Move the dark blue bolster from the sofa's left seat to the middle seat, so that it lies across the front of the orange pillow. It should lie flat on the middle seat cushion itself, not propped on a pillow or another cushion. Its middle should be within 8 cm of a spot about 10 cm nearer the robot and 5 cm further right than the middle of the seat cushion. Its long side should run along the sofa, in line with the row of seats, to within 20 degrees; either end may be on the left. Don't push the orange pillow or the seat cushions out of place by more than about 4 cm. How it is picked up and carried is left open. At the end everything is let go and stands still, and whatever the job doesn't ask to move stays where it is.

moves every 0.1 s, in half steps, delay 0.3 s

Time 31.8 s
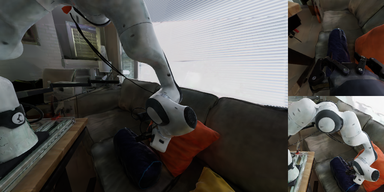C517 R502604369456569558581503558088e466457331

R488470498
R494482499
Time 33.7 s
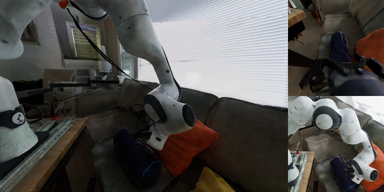C517 R498599368455567559582504558088e465453330

hold
hold
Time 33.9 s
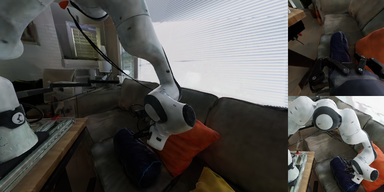C517 R498599368455567559582504558088e465453330

hold
hold
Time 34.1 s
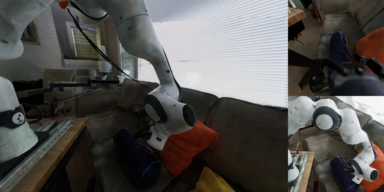C517 R498599368455567559582504558088e465453330

hold
hold
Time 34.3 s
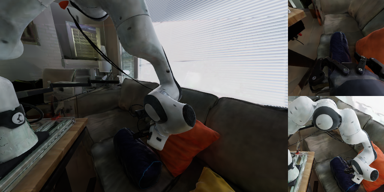C517 R498599368455567559582504558088e465453330

hold
hold
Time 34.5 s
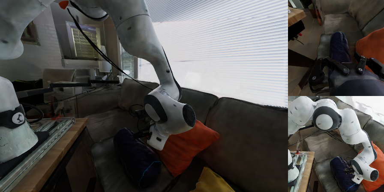C517 R498599368455567559582504558088e465453330

hold
hold
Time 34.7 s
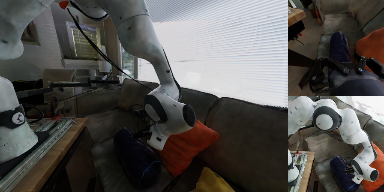C517 R498599368455567559582504558088e465453330

hold
hold
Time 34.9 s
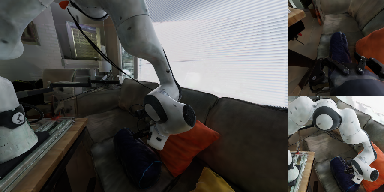C517 R499599368455567559582504558088e465453330

done
